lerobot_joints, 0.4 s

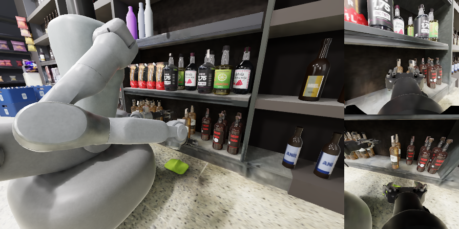R joints -107 76 56 114 8 -14 -32, 300 -342 127, 78 20 -59, 27 -96 3, 97. L joints 58 -78 18 -88 -8 -11 -21, 502 -114 243, 89 -45 4, -45 -89 0, 47. Camera -320 -655 517, 79 54 -29, 56 -83 0
{"right_j1.pos": -107.3, "right_j2.pos": 76.1, "right_j3.pos": 56.1, "right_j4.pos": 114.4, "right_j5.pos": 8.1, "right_j6.pos": -14.3, "right_j7.pos": -32.0, "right_grip.pos": 100, "left_j1.pos": 58.4, "left_j2.pos": -77.5, "left_j3.pos": 17.7, "left_j4.pos": -88.4, "left_j5.pos": -7.7, "left_j6.pos": -11.5, "left_j7.pos": -20.6, "left_grip.pos": 49}

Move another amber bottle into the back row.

{"right_j1.pos": -107.3, "right_j2.pos": 76.1, "right_j3.pos": 56.1, "right_j4.pos": 114.4, "right_j5.pos": 8.1, "right_j6.pos": -14.3, "right_j7.pos": -32.0, "right_grip.pos": 100, "left_j1.pos": 54.8, "left_j2.pos": -78.9, "left_j3.pos": 22.5, "left_j4.pos": -85.7, "left_j5.pos": -9.3, "left_j6.pos": -10.4, "left_j7.pos": -23.2, "left_grip.pos": 50}
